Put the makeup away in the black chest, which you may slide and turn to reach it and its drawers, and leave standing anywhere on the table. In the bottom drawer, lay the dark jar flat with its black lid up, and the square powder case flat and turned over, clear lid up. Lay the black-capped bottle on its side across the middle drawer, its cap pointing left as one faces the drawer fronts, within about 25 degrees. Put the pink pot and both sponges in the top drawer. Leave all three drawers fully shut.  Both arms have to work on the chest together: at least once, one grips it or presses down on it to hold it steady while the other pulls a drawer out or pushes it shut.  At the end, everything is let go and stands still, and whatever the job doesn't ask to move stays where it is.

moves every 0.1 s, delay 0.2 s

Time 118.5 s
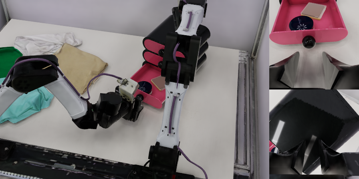C544 R545712537485572568598501521031 L505756487558518579580507440051

R504514498496505500500 L502498502500498497500
R504514498496505500500 L501501501
R504514497496504500500 L500504500
R503514496495503500500 L500503500
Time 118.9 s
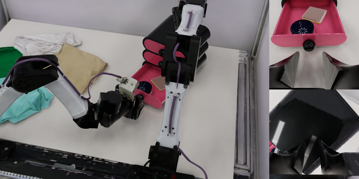C544 R545712538485572568598501520031 L506754488557516581581505442051

R503514495495503500500
R502513494495503500500
R502513494495503500500
R502513494495502500500
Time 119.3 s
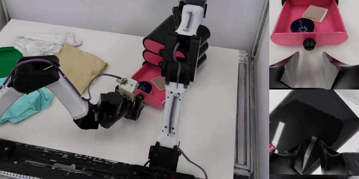C544 R545712538486571569598501519031 L506755488556516581582505443051

R502513494494502500500
R502514494494502500500 L504500505
R502514494494502500500 L507500511500499500500
R502514494494502500500 L514501524
R502514494494502500500 L519505534
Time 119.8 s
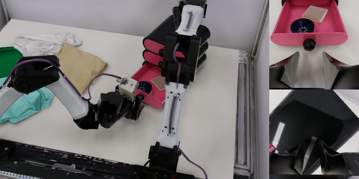C544 R545712538486571569598501519031 L506755489556516581582504443051

R502514494494502500500 L525509542499500504500
R502514494494502500500 L530511546499502506500
R502514494494502500500 L532511547499503506500
R502514494494502500500 L532511547499504507500
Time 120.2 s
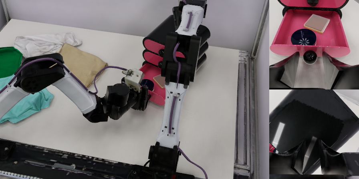C544 R545712538486571569598501519031 L513753500553513584584500446051

R502514494494502500500 L529513542499504507500
R502514494494502500500 L528514537499504508500
R502514494494502500500 L523514530499504508500
R502514494494502500500 L520515524499505509500
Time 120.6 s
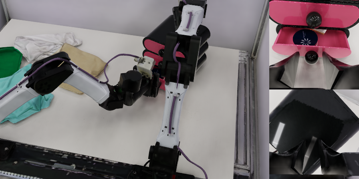C544 R545712538486571569598501519031 L523753516552512585585499448051

R502514494494502500500 L514515516498505509500
R502514494494502500500 L511515511498505509500
R502514494494502500500 L506515505498504508500
R501514494494501500500 L503513502499504507500
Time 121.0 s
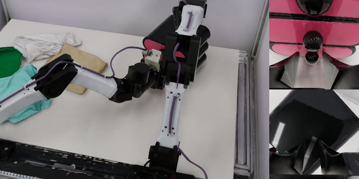C544 R545712538486571569598501518031 L530753525552513584585499447051

R500514493494501500500 L500512502499503506500
R500513493494501501500 L499510502500503505500
R500513493494501501500 L499509502500502505500
R500513494495501501500 L499508502500502504500
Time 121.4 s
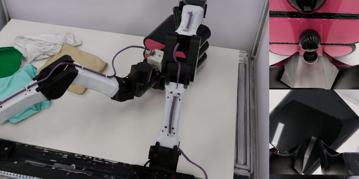C544 R545712538487571569598500518031 L531754526553515583584501446051

R500512495495501500500 L499508502500502504500
R500512495495501500500 L499506501500501503500
R500512495495501500500 L499503501
R500512495495501500500
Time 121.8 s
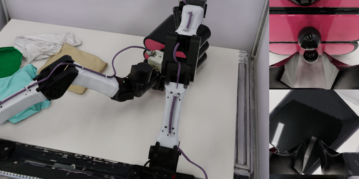C544 R545712538487571569598500518031 L531756526554517582583504444051

R500512495495501500500 L501498499
R500512495495501500500 L501497499
R501512495495501500500 L501497499
R501512495495501500500 L501497499
R501512495495501500500 L501497499
R500512495495501500500 L501497499
R500512495495501500500 L501497499
R500512495495501500500 L501498499
R501499495495501500500 L495498492
R501485495495501500500 L490497484
R507468485495501500540 L480492470500500499534
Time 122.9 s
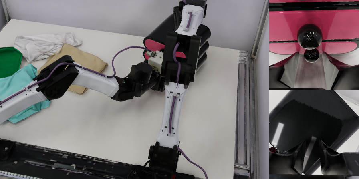C544 R545712538487571569598500518031 L531757526555518582583505444051

R514452474497501500540 L474481457499500499534
R521444464501500500540 L476453455498501500526
R528436464506500498516 L483434455497501499500
R521441478511498497512 L487415463497501497500
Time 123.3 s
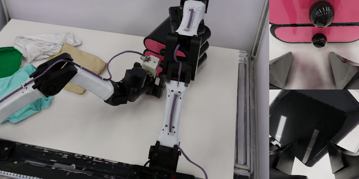C544 R547711533487579560599505515071 L523760521553520583583507445084

R507442491515495496500 L484409471496499498500
R496441503518493495500 L481424478495498501500
R492440509520493495500 L480446482494498504500
R493439511521493495500 L484476485495499505500
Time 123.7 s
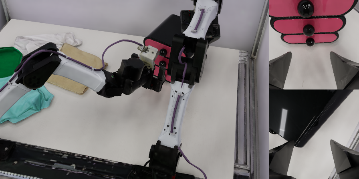C544 R556711523488585552599508509084 L522737510556519581582504443085

R494438512521494495500 L489493488496499505500
R495441512521494495500 L492497490497499503500
R496451510517496495500 L494494491
R498471507511497497500 L496490492
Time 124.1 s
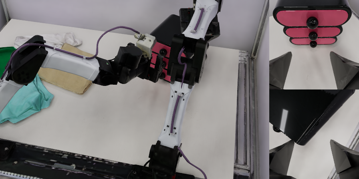C544 R555706524487582556599507512084 L518729509553524581583505444085

R500490506505499498500 L497488492
R502506505 L498487493
R503513503497501501500 L498487495
R502514501496501501500 L498490498
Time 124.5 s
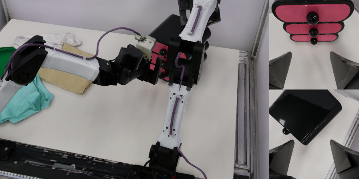C544 R553692525488573567599501517084 L518730508553527581583506444085

R502514500496501501500 L497497501
R502514501496501501500 L498504501
R502513500496501501500 L499509501
R502512500497501501500 L499509500
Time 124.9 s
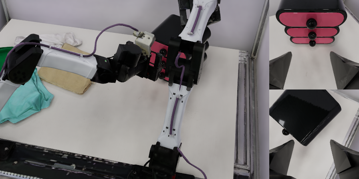C544 R554692526488573568599500517084 L518724507553524581583503444085

R501509499 L499509500
R501503499 L500508499
R502497500 L500506500
R502494501 L501504500
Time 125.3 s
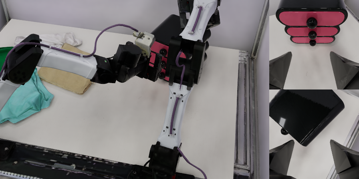C544 R554697526487575565599503517084 L517725506553525581583504444085

R502494501 L501504500
R502494500 L501504500
R501495500 L501504500
R501495500 L501504500
R500495500 L501504500
R500496499 L501503500
R500496499 L501503500
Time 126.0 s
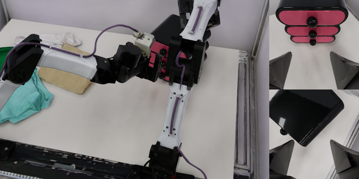C544 R554697526488575565599502517084 L517726506553525581583504444085

R500496499 L501503500
R499496499 L501503500
R499496499 L501503500
R499496499 L501503499
R500496499 L501503500
R500496499 L501503500
R500496499
R499497499
R499498499
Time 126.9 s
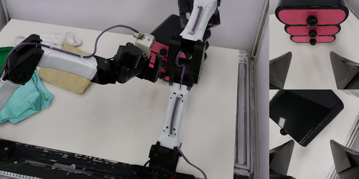C544 R554697526488575565599502517084 L517726506553525581583504444085

R499498499 L500498500
R500498499 L500498500
hold
hold
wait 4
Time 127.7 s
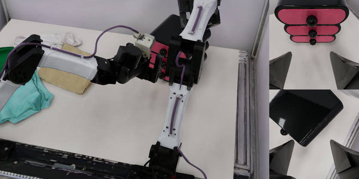C544 R554696526488574566599502516084 L517727506553525581583504444085

hold
hold
hold
hold
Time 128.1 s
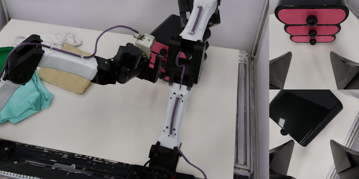C544 R554696526488574566599501516084 L517727506553525581583504444085

hold
hold
hold
hold
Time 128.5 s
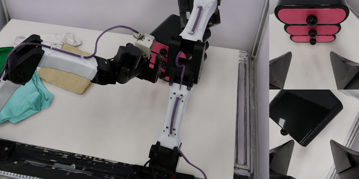C544 R554696526488574566599501516084 L517727506553525581583504444085

hold
hold
hold
hold
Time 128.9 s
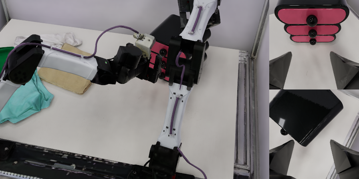C544 R554696526488574566599502516084 L517727506553525581583504444085

done
